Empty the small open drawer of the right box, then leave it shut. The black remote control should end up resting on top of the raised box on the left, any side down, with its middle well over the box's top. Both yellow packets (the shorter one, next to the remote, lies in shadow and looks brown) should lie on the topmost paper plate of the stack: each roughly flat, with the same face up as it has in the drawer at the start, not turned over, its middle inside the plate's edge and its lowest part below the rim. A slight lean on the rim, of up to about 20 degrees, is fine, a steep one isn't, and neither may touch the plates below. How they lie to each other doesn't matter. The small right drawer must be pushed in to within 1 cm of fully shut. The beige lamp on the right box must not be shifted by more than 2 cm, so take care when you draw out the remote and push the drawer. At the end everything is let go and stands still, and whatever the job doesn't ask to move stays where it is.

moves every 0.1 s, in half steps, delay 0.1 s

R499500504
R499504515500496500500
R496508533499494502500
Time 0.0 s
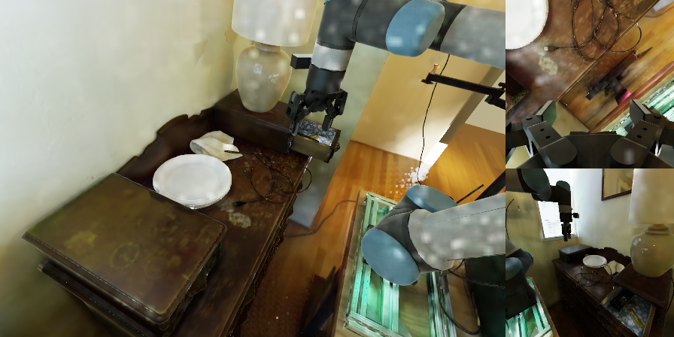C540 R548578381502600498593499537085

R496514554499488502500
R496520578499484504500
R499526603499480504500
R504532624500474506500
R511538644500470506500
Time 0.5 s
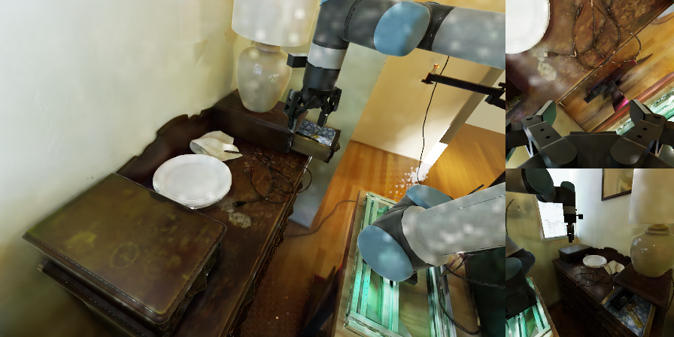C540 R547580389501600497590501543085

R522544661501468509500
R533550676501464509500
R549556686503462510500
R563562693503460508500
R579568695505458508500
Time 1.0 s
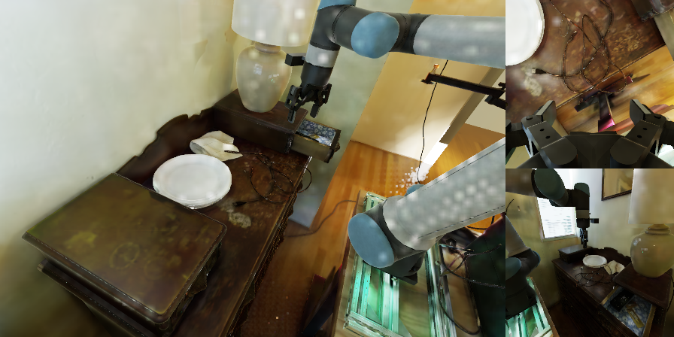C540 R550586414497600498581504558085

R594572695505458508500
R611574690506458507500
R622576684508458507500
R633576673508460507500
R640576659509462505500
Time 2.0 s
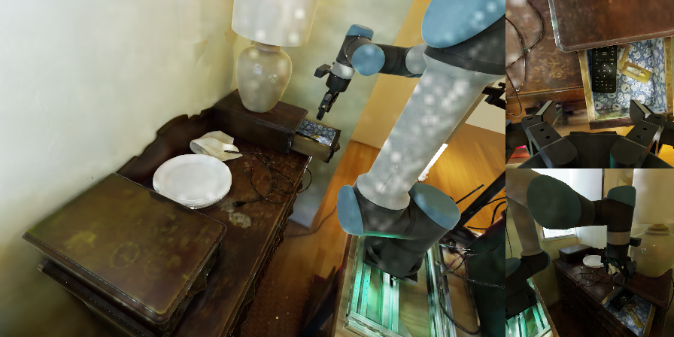C540 R585607464490599503551503586085

R592544557506482502500
R567532538504486501500
R545522524502492501500
R525514514
R512508507
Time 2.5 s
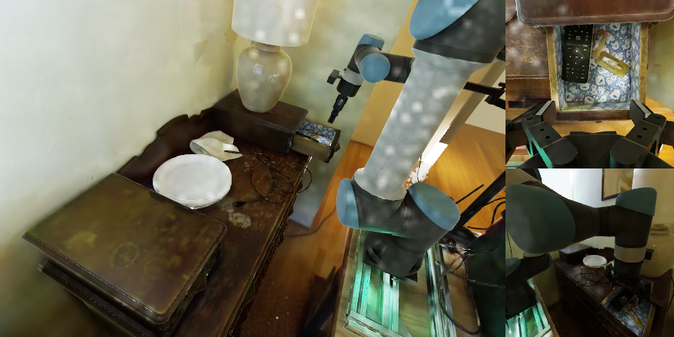C540 R597613472489599505543500591085

R507504503
R504504501
hold
hold
hold
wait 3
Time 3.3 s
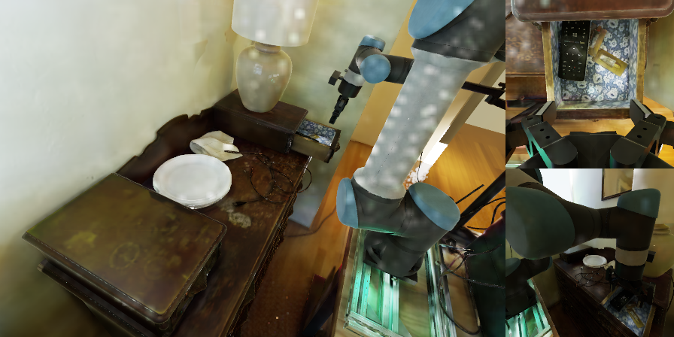C540 R599614473489599505542500591085

hold
R500512500499500497460
R503524499500500496460
R503534499498500495460
R503544499497500492490
R503548497497498492460
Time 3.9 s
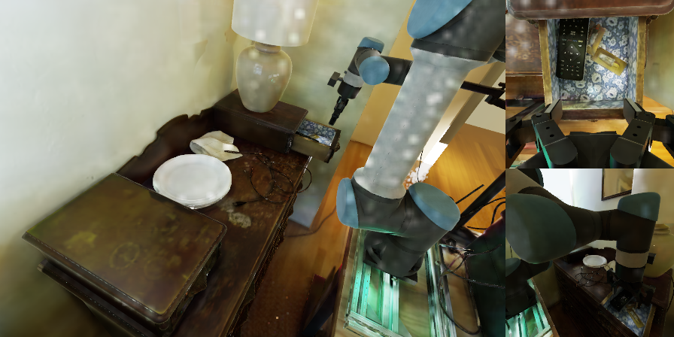C540 R599616473490599505542500591064

R503552497497498492460
R503550497497498492460
R501552496497498492460
R501552496495500492469
R502552494495500492483
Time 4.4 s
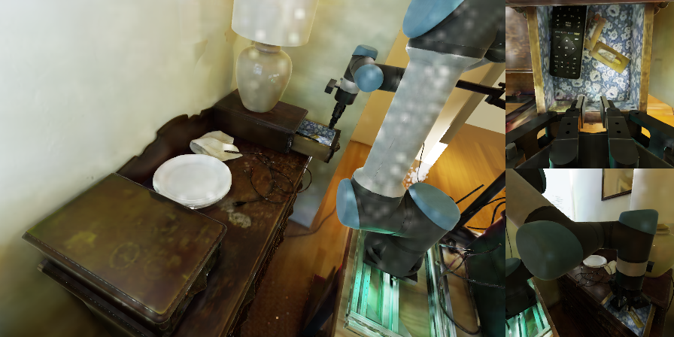C540 R600623474494600503542500591013

R502554494495500492500
R502554494495500492500
R502554494495498492500
R502552494495498492500
R507546492496498494500
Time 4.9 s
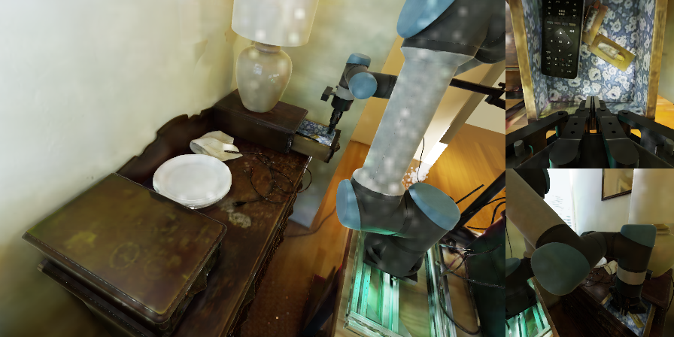C540 R601630474498600501542500591002

R512540490
R521528484
R531520480
R536512478
R542508475
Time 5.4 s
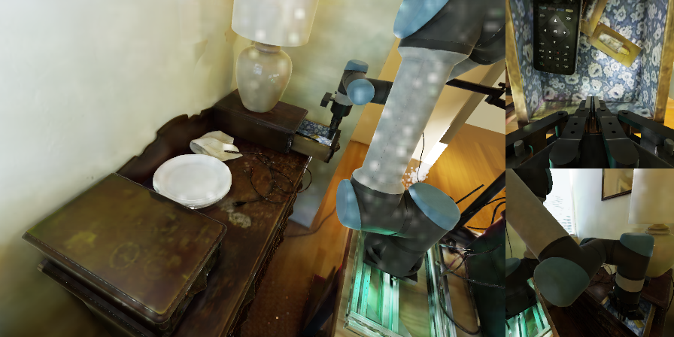C540 R603635473500600500541500591002

R543504476
R546502475
R546502475
R546500475
R543500476
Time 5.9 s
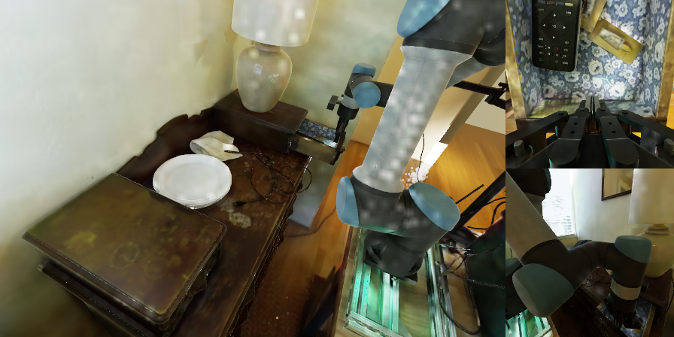C540 R609636470500600500541500591002

R543500476
R536500479
R531500482
R528500483
R522500487
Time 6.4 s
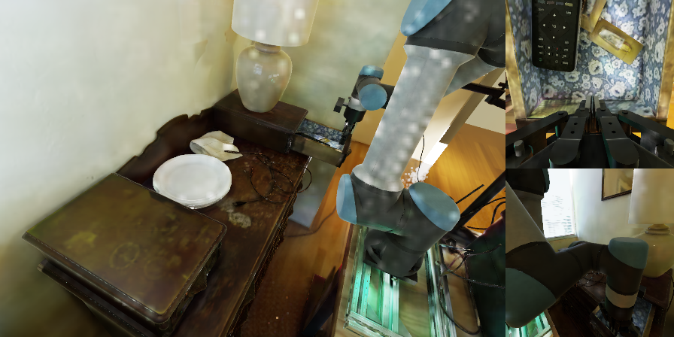C540 R615636467500600500541500591002

R515500489
R510498491
R501488496
R494476498
R483458504
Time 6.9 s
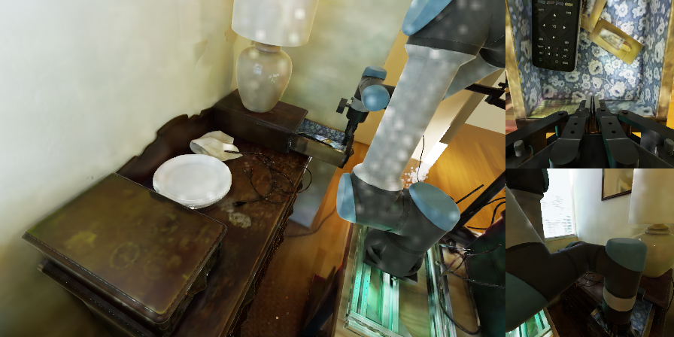C540 R617636466500600500541500591002

R473442509
R475448510
R480460507
R488474504
R493484502
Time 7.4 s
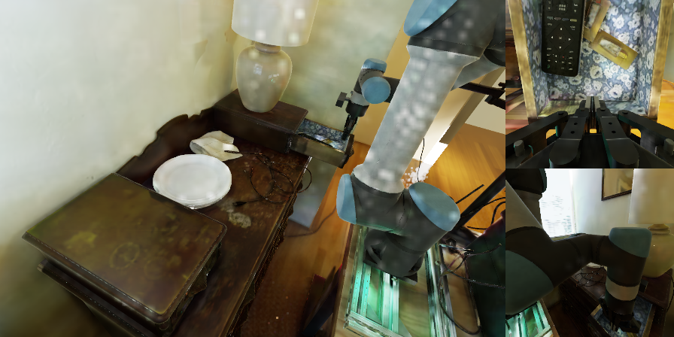C540 R615630467500600499541501591002

R496490500
R497494501
hold
hold
hold
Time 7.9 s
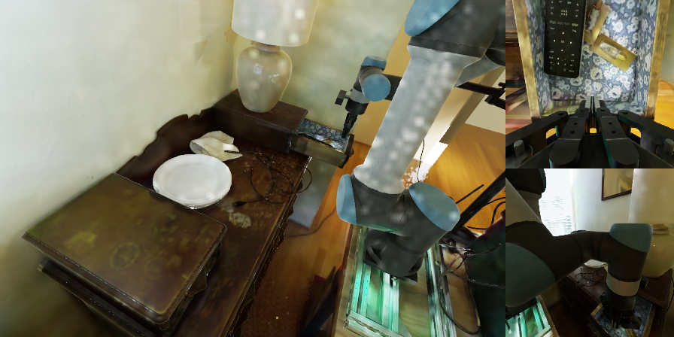C540 R614628467500600500541500591002

hold
R485504505500502500498
R444512517500508500498
R387524532500514500498
R330538542500520500498
R287550542500524500498
R277554534500524500498
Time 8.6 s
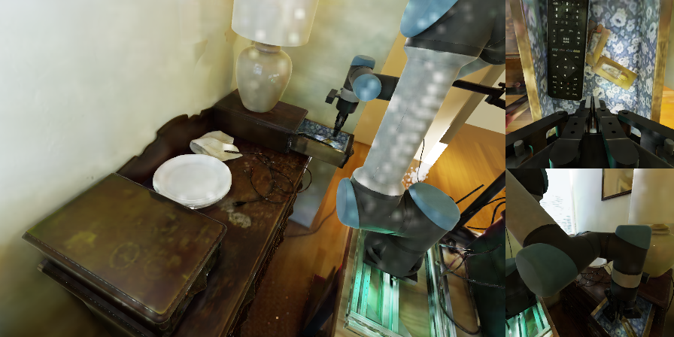C540 R603630470500600500546500589002

R308548520500520500498
R363536510500514500498
R417524504499510502498
R457516501
R480510501
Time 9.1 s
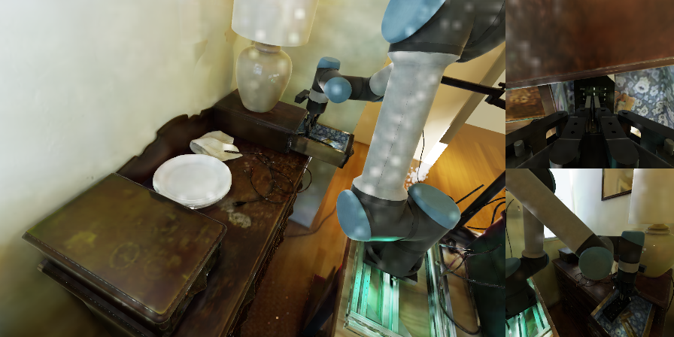C540 R577636474500600500554500584002

R491508501
R496506500
R498506499
hold
hold
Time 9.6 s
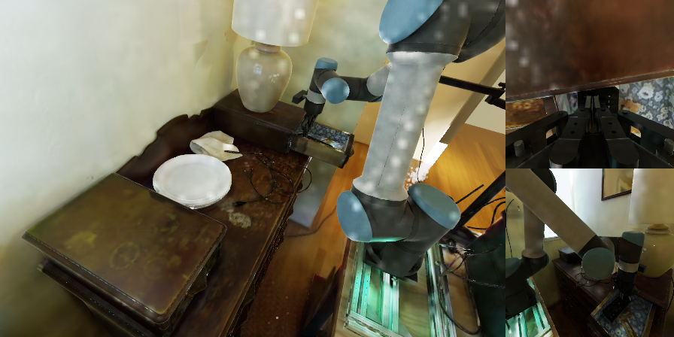C540 R576637474500600500555500584002

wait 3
R501502498
R501508498
R501508498
R501510498
R503510503499502497498
R506510507498504499498
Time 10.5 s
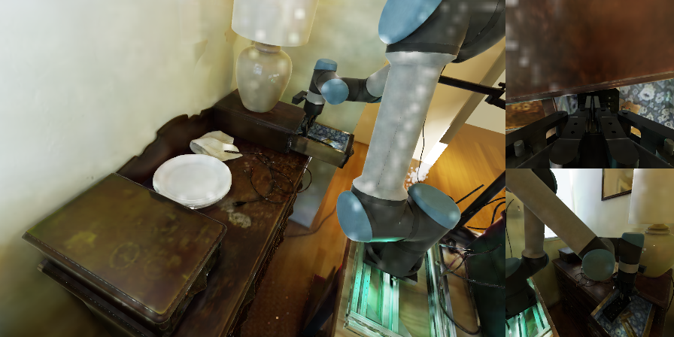C540 R575637474499600500555500584002

R509508510498508499498
R510506512498510499498
R512504513498512499498
R515504517498514499498
R517504517498514499498
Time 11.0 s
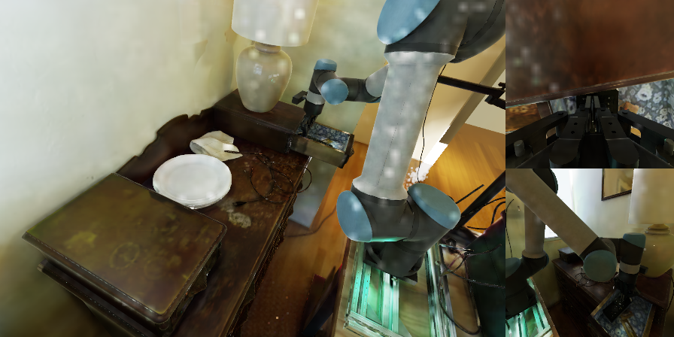C540 R576638476500600500557500582002

R517504517500514500498
R517504517500512500498
R517504517500512500498
R517504517498512499498
R518502515498512499498
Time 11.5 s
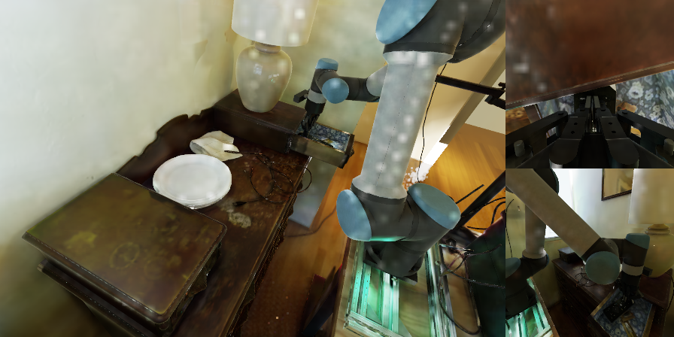C540 R578638478499600500562500578002

R518502515498514499498
R518502515498514499498
R515502512498510499498
R512502509498508499498
R509488505500504500540
